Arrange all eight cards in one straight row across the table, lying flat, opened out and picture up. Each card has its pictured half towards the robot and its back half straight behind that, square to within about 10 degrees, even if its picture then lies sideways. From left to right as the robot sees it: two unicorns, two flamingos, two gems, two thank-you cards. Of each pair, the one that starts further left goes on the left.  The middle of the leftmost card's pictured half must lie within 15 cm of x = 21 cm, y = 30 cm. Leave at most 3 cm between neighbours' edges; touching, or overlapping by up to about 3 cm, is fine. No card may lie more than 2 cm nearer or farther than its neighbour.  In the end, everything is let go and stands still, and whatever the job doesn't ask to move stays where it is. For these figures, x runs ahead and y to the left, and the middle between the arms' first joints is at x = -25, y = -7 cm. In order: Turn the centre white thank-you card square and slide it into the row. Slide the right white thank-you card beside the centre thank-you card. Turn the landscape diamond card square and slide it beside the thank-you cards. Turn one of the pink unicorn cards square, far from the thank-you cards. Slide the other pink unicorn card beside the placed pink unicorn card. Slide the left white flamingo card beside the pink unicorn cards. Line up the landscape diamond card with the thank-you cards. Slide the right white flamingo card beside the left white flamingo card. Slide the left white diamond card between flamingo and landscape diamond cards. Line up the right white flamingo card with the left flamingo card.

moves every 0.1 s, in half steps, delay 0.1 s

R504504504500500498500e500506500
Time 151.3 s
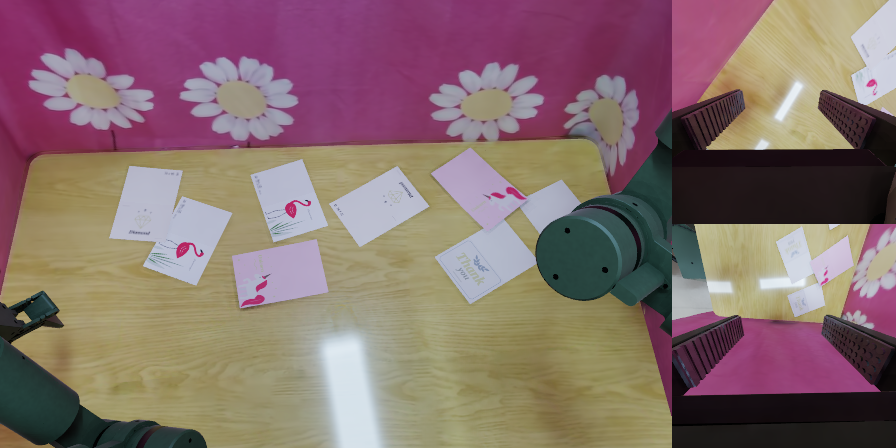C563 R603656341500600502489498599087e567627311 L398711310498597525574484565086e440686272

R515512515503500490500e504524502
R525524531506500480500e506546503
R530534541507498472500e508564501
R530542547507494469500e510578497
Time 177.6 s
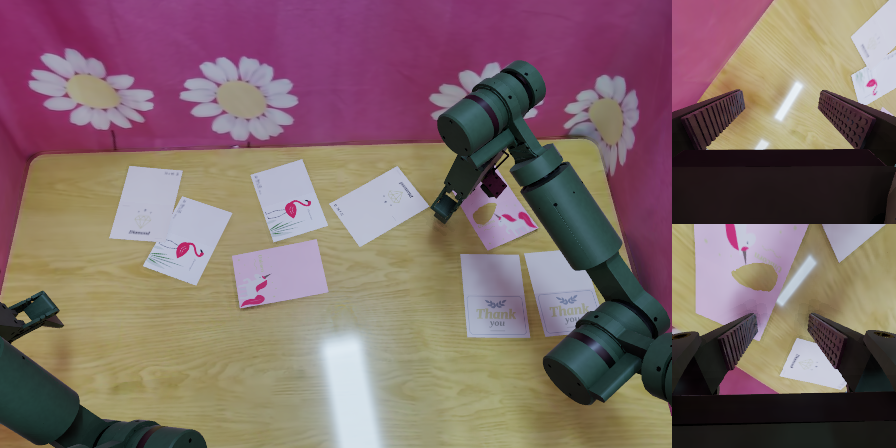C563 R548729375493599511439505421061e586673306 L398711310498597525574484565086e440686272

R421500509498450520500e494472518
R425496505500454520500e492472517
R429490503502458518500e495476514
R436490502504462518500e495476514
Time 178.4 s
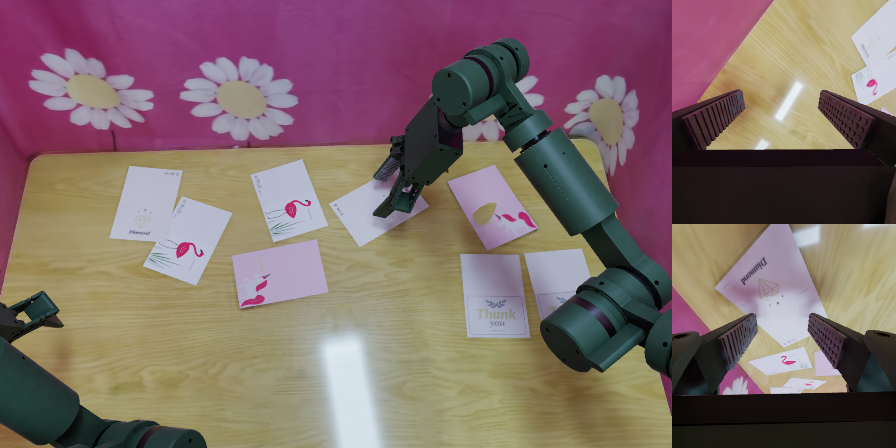C563 R519726377462593501497500400061e584664311 L398711310498597525574484565086e440686272

R492498501e500498500
hold
hold
hold
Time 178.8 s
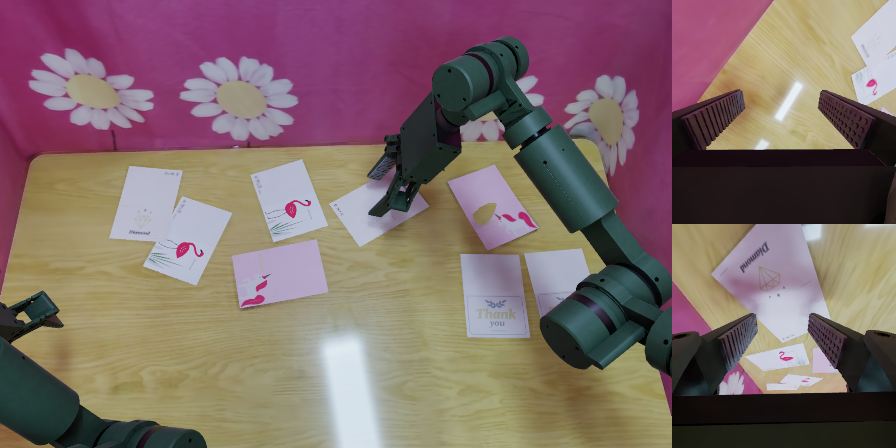C563 R518726377460592501500500400061e584663311 L398711310498597525574484565086e440686272

hold
R502508498
R502518496
R500520496
R500520496
R502514498
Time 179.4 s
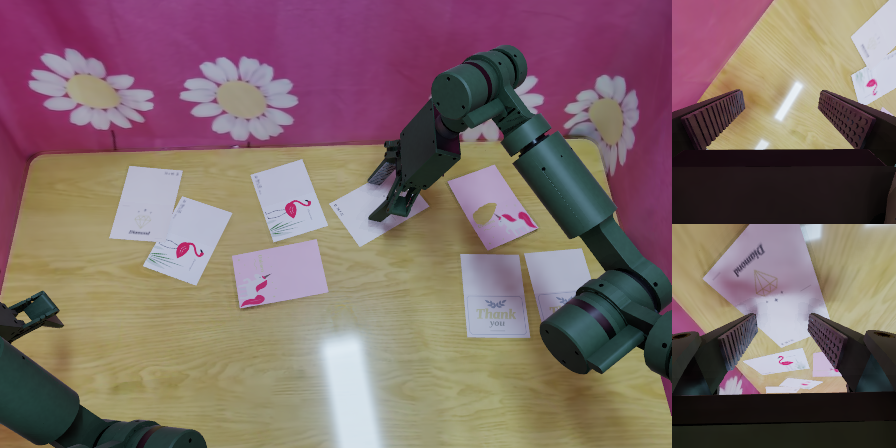C563 R518729377460592501499500400061e584665311 L398711310498597525574484565086e440686272

R502510498
R500510500
R500508500
R500504496500506498500
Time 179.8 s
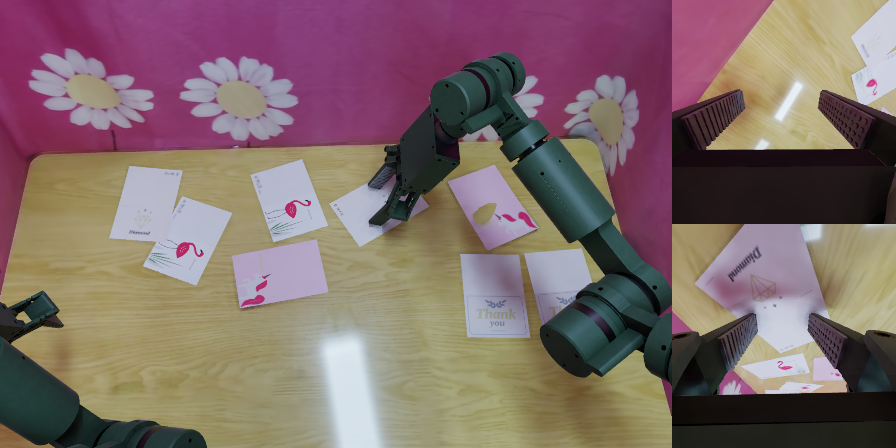C563 R518731377460592501499500400061e584667310 L398711310498597525574484565086e440686272

R503502492500510498500
R505502484500522496500
R506502480499534494500
R504504476498534496500
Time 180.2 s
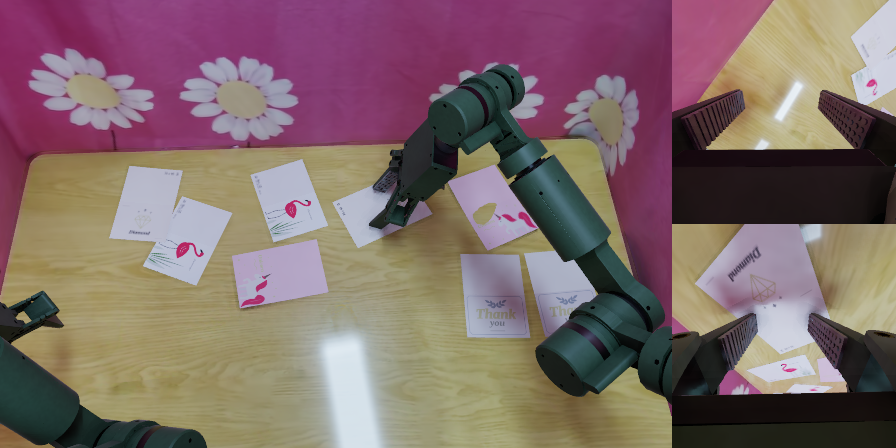C563 R519731375464593506485501401061e583672305 L398711310498597525574484565086e440686272

R506504476498534496500e495536467
R506502476498534496500e497530472
R508502477499534494500
R506504474496534496500
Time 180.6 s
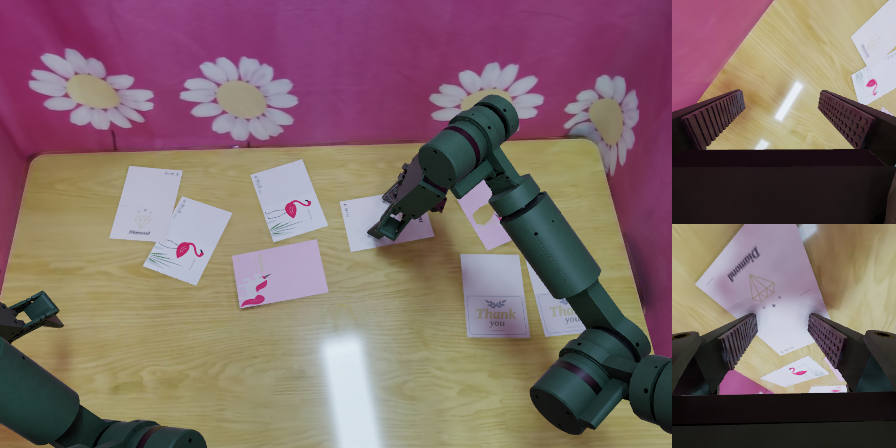C563 R521732370470594515459501409061e581679298 L398711310498597525574484565086e440686272

R508502475496534496500
R508502477496534496500e496516480
R506502476498534498500e502516484
R510502477498536498500
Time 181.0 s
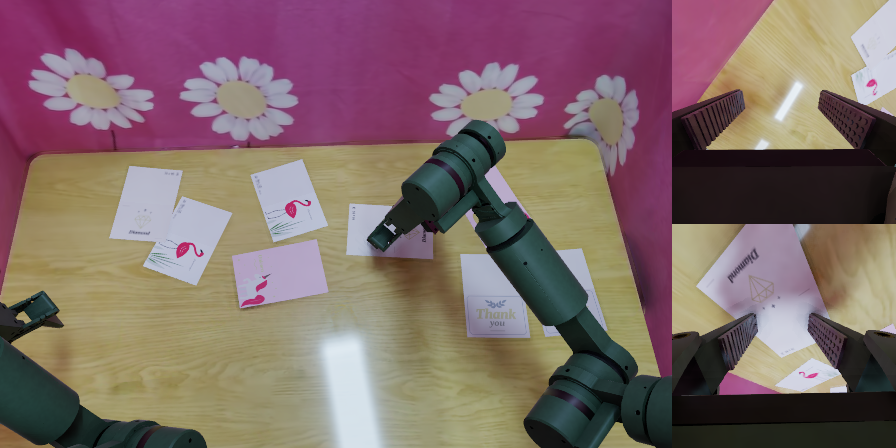C563 R523732365478595520436501424061e578683292 L398711310498597525574484565086e440686272

R510502475496536498500
R508502475496534498500
R508502477498534500500e501508490
R508502477498534500500e507510495
